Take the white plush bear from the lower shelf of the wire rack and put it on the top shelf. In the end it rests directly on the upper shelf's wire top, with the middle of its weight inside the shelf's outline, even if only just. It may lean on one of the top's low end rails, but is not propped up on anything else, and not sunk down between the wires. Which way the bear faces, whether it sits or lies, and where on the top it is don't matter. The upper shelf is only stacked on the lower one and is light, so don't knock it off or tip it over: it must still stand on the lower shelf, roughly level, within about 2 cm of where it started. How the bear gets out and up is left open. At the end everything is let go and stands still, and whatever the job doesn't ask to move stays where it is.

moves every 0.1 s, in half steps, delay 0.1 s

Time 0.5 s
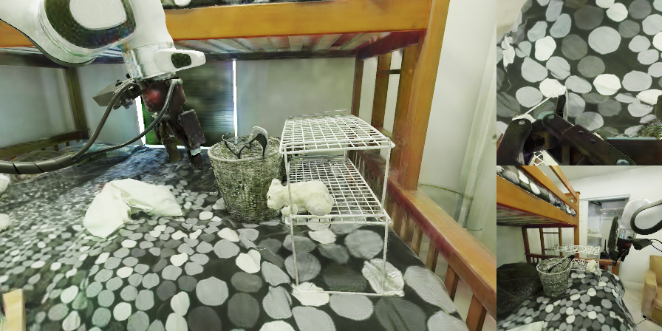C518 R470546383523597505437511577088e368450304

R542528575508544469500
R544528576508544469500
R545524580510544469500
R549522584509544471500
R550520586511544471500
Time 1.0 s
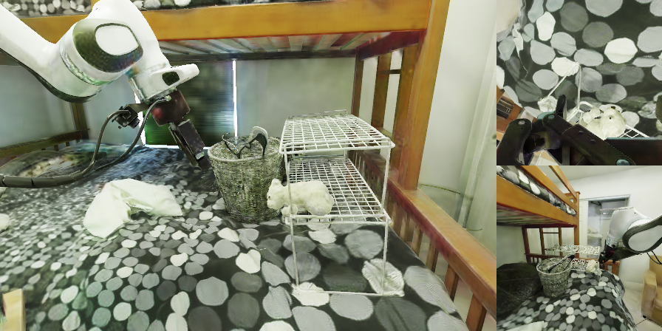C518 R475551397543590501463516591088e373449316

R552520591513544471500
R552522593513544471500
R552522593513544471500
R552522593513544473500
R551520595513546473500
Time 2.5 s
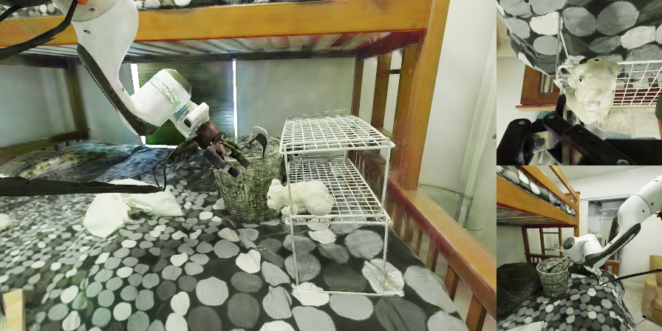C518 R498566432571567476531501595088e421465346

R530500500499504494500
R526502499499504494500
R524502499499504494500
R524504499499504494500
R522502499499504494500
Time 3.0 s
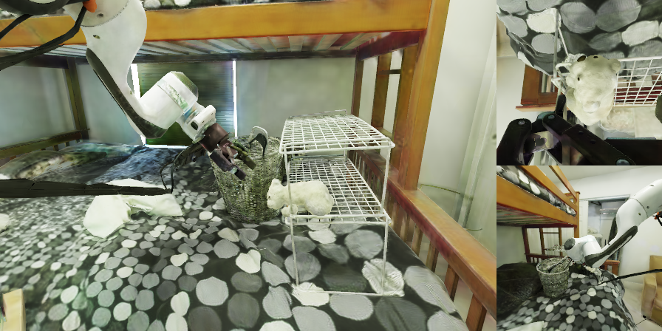C518 R502567432571566475533500595088e423467347

R516500500499502494500
R512496501
R508494501
R508492501
R508492501
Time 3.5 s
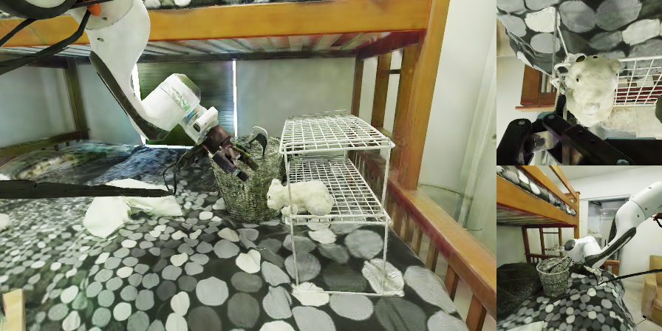C518 R504568432571566475533500594088e424468348

R506494499
R504498500
hold
hold
hold
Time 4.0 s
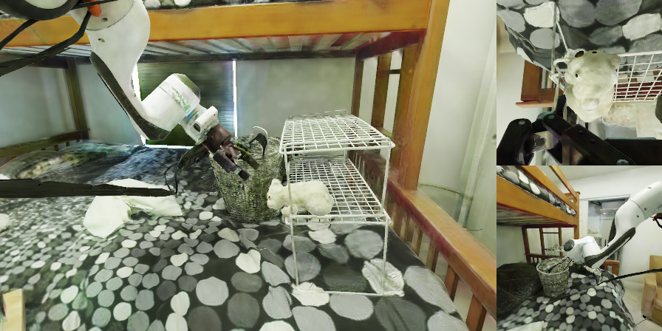C518 R504567432572564474534500594088e424468348

hold
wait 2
R520506486
R537514476500502500500
R554526468
R562536467502502502500
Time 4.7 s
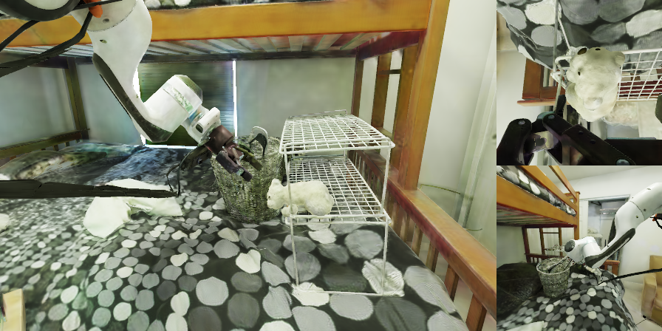C518 R507567429573563473535501594088e425468348

R561544475
R557548480504500504500
R552548488505498505500
R547548491505498505500
R545546493505498505500
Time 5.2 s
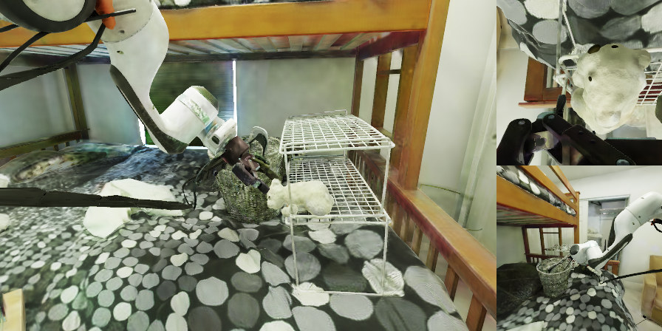C518 R518574423572562471537502593088e429472348

R545544491505498505500
R537538494506498503500
R529530497506496503500
R518520502506496503500
R509512505504496502500
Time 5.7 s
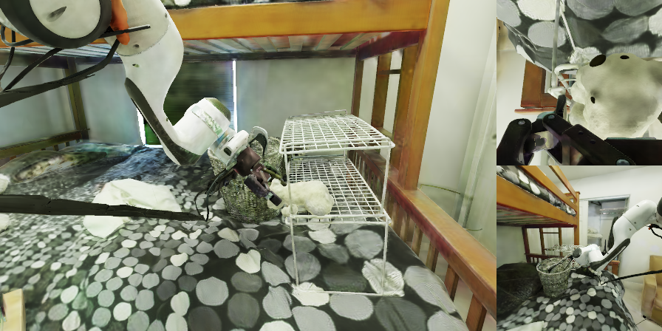C518 R525581421572563471537501593088e434476349

R503506506504498502460
R501504506504498504460
R501502506504498504460
R500504504504498504460
R500504502504498504460
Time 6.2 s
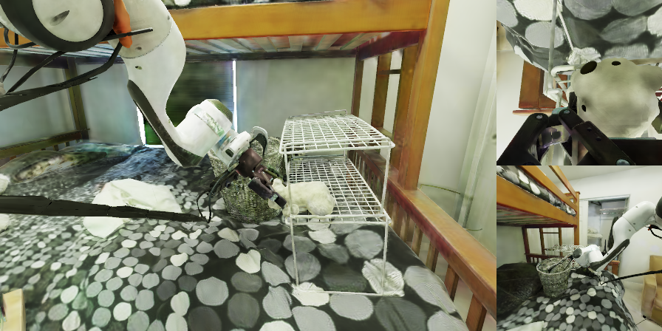C518 R526581421572563471536501593068e434477349

R498504502504498504460
R498504500502498504460
R496504500
R496502500
R494502499
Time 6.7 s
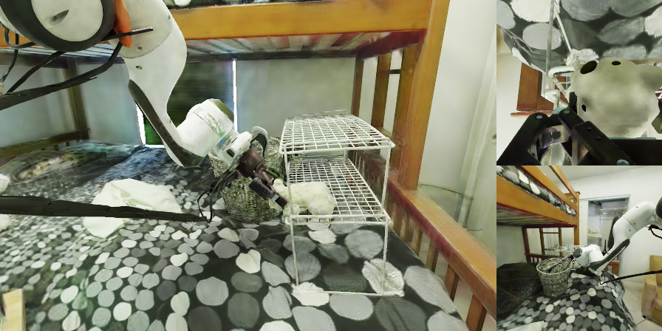C518 R527582422572564472536500593068e435477349

R494502499
R492488503500496502490
R491474509500492502490
R484460520500482500490
R479446528500472500490
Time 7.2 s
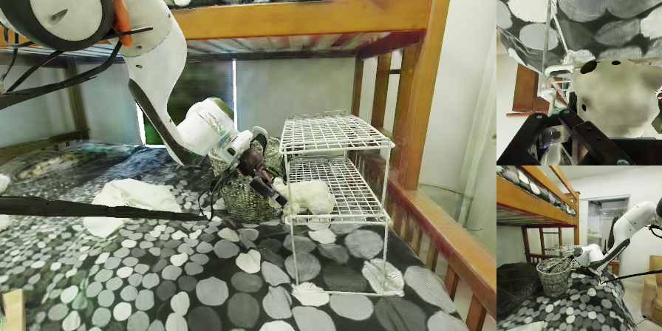C518 R526581424572565475533500595068e434476348

R480452516498478498490
R488458499496486496490
R493468487495494493490
R498476486497496494490
R499480488497498494490
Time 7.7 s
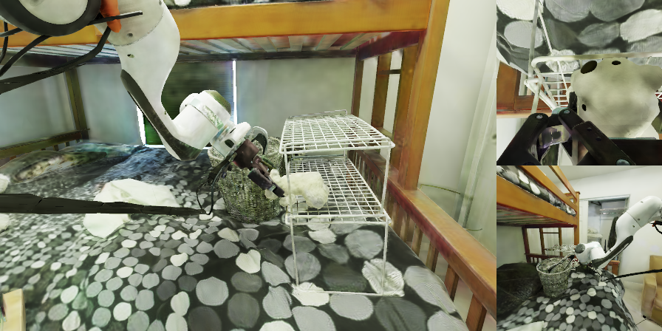C518 R524577428573567483523499597068e432473346

R501480488497498494490
R501480490497498494490
R501484492497500494490
R501490494
R502496496
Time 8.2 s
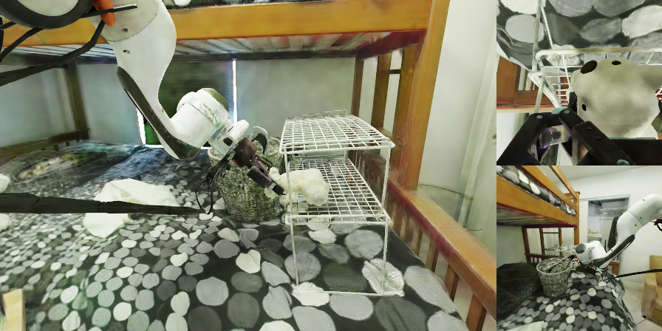C518 R523575427574565484521500598068e431471345

hold
hold
hold
hold
R502502504
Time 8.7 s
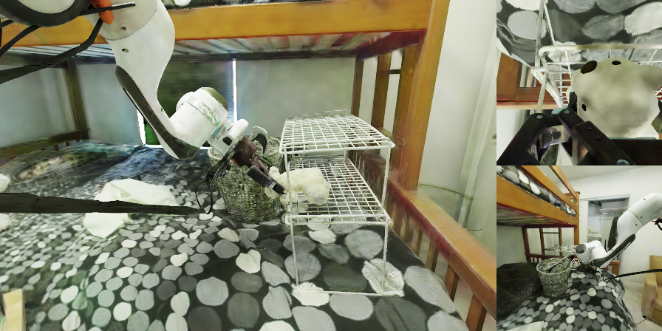C518 R524574426575564483522501598068e430471345

R500502504
R500502504
R500502504
R502502504
R502502504
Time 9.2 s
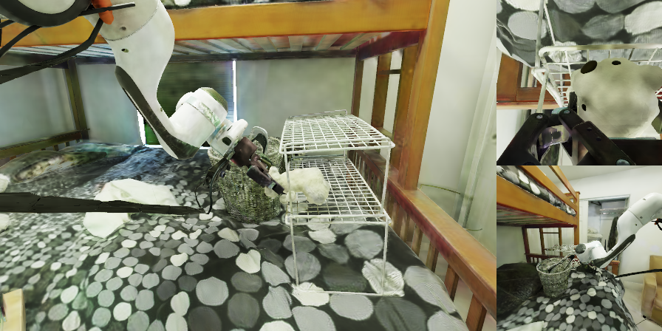C518 R523574426575564483522500597068e430471345

R504502502
R504502502
R504502502
R502502502
R502502504
R502502504
R483500508502494500490
R464498512502490500490
R436494517502484502490
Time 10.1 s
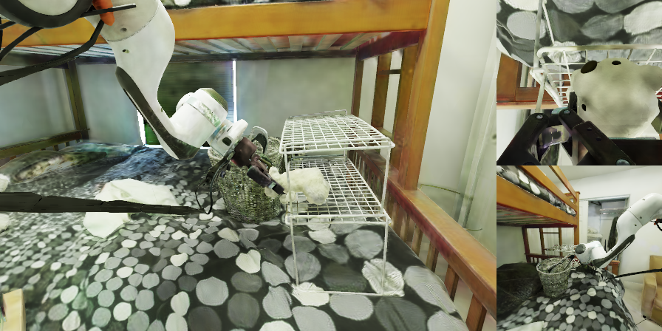C518 R523574427575564483522500598068e430471346

R411490518502482502490
R408484511500484500490
R403476507500488500490
R399474504500490498490
R393474502500492500490
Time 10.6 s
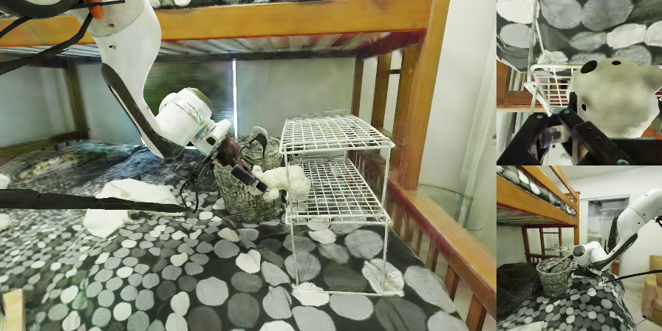C518 R511575433576564489513500599068e426468346

R416478492
R417470488
R417462486
R407454489
R423460487
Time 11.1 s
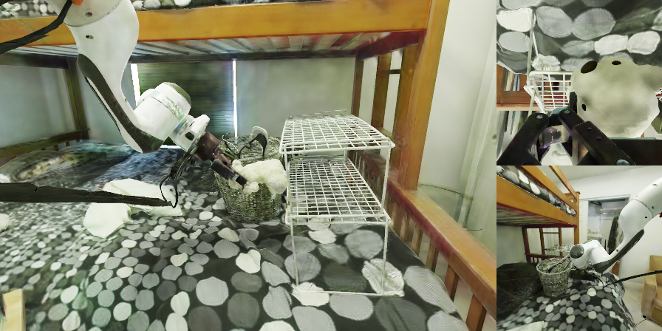C518 R497571437577564493509500600068e419464346

R423432487
R421408485
R436374482
R448350480
R467338474
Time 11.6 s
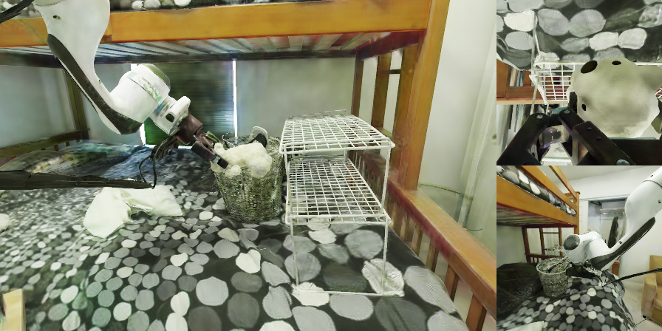C518 R485558440576564493511498599068e409458343

R479336471
R504346468
R526354469
R554394466
R572428466495500505490
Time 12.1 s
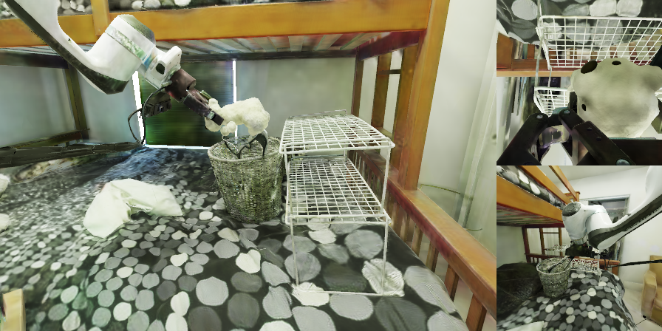C518 R485528438578562493511498599068e397452336

R582458469497500506490
R557484480497498508490
R560498487499496508490
R567506492499496508490
R582510491499494508490
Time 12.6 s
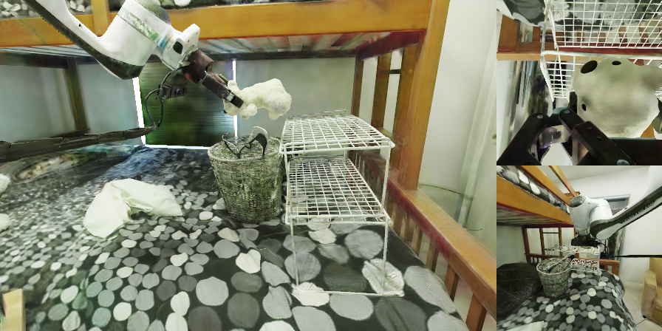C518 R499519433578562490513499599068e397452334

R567508496499494506490
R575508497499494506490
R581504497500494504490
R591502495500492502490
R573502498500492502490
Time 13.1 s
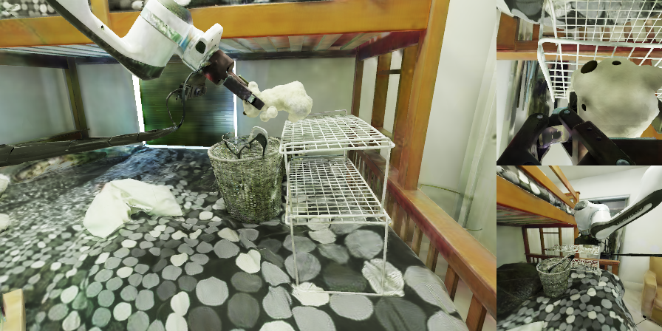C518 R512520430576564489514499599068e404454335

R577508497498492502490
R579510497498492502490
R583512498500492502490
R566510500500494502490
R556518501500494502490
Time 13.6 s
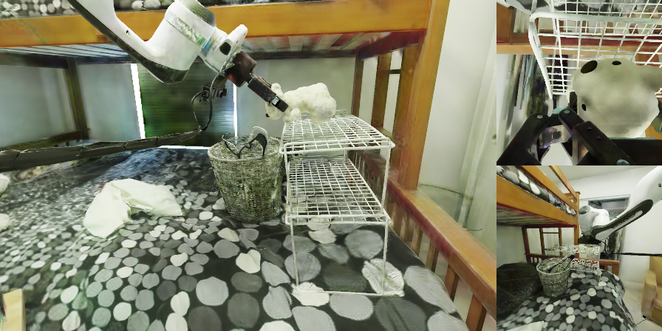C518 R526521427576564489514500599068e411456336

R544524505500492502490
R538526506500492502490
R534526504500492502490
R530522501500494502490
R524514503500494500490
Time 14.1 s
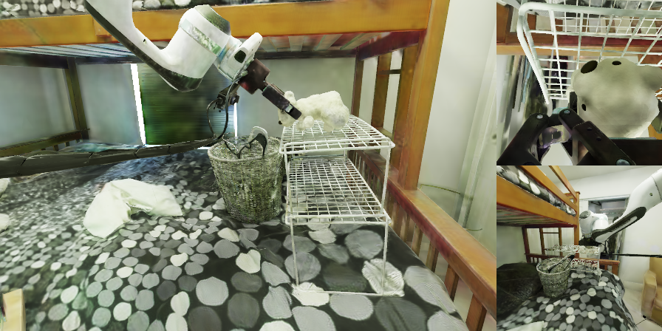C518 R533526427576564489514500599068e416459338

R518512504
R514512504502494500490
R512514503
R512516503
R512514503
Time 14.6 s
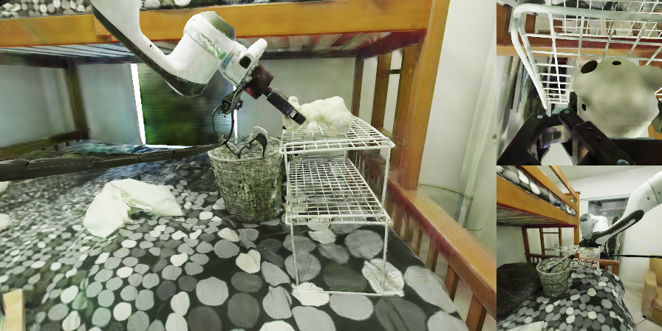C518 R535529427576564489513501599068e418460339

R508510503
R508504503
R506500503
R506498503
R506498503
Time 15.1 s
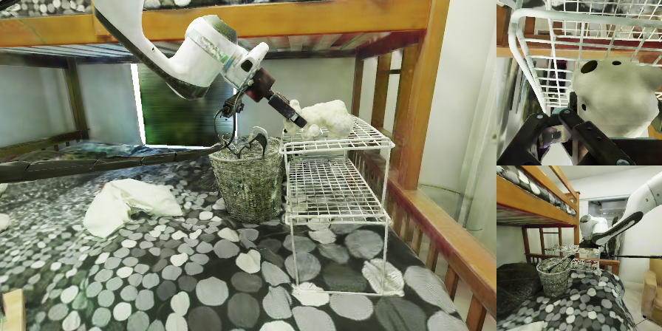C518 R535531427576564490512501599068e419461339

R504498500
hold
hold
hold
R496502502
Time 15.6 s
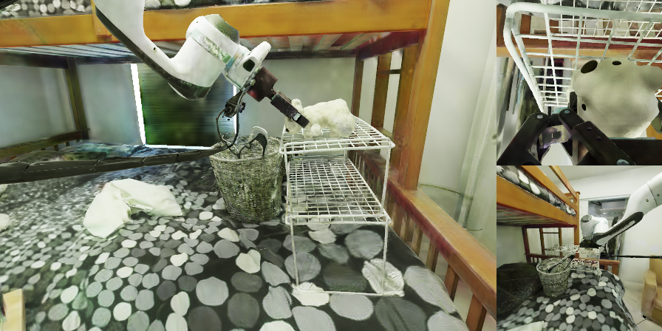C518 R537531427576564492511499599067e419461338

R496502502
R496502500
R496502500
R498502498
R498502498
hold
R498500498498500500520
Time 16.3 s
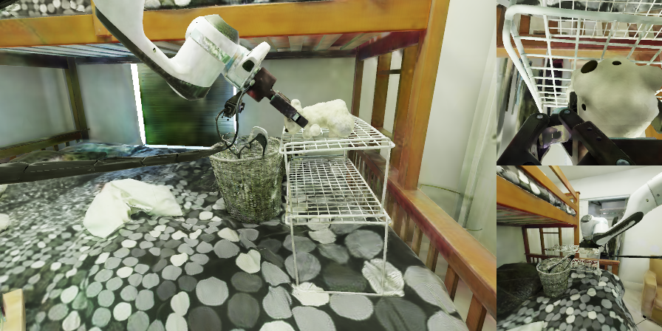C518 R536531427576564492511499599067e419461338

R498498498498500500520
R498498498498500500520
R498498498500500500514
R484484498500502500506
R472468501
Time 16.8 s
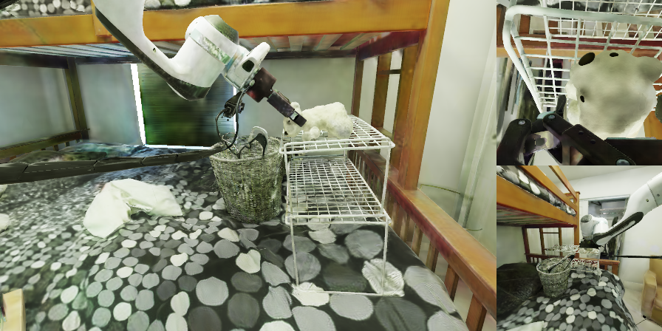C518 R536531427576564492511500599088e419460338

R443440501
R421418501
R404406497
R394402494
R419432489495502505500
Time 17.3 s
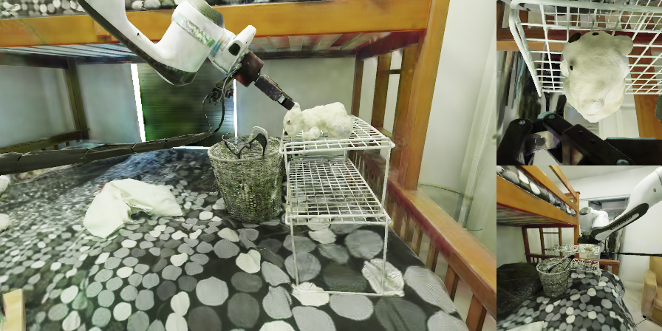C518 R527519430578563493511498599088e413457337

R445464486495500505500
R472492485495500505500
R487510486495500507500
R491512489497502508500
R493508491497502508500
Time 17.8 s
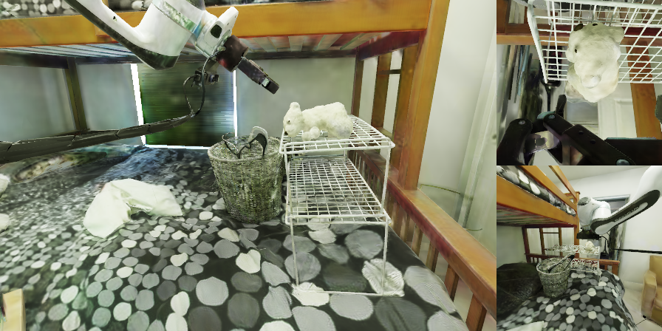C518 R520512430578562492511499599088e406454335

R495502493
R496498498
R496496500
R496494502
R498494504
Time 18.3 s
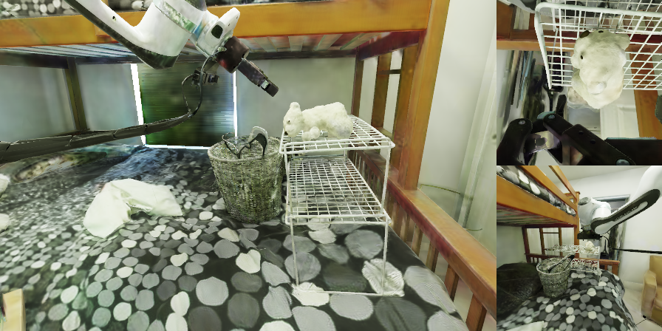C518 R519513428576565491511500599088e405454335

R500496502
hold
hold
hold
hold
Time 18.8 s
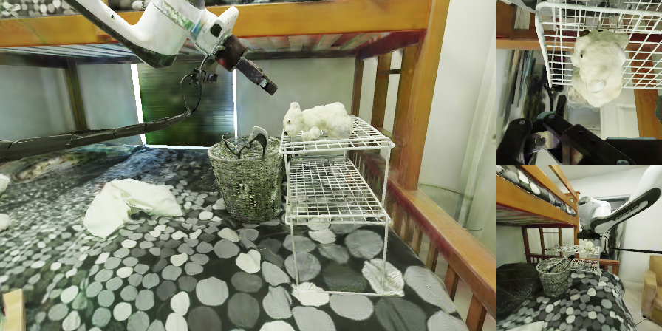C518 R519512429576564491512500599088e405454335

hold
hold
hold
hold
hold
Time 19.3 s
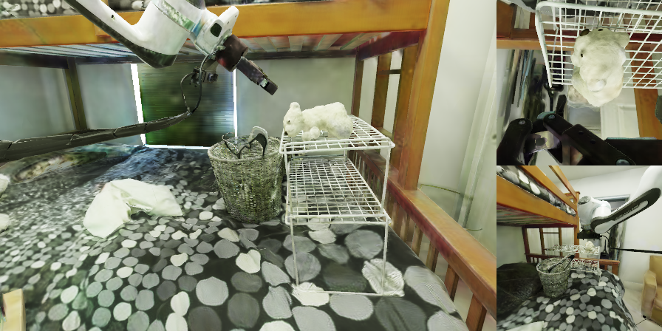C518 R519512429576564491512500599088e405454335

hold
hold
hold
hold
hold
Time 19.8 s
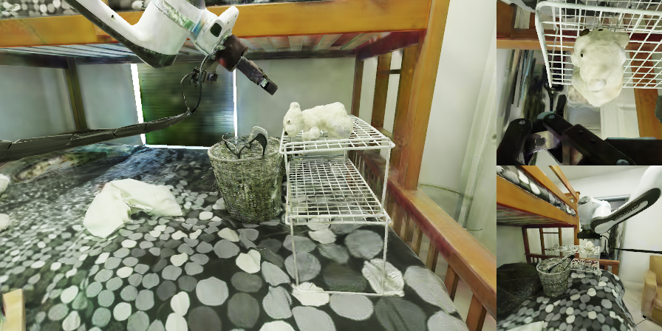C518 R519512429576564491512500599088e405454335

hold
hold
hold
hold
hold
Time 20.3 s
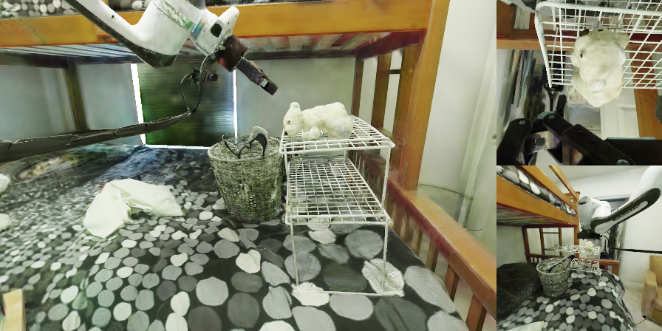C518 R519512429576564491512500599088e405454335

done
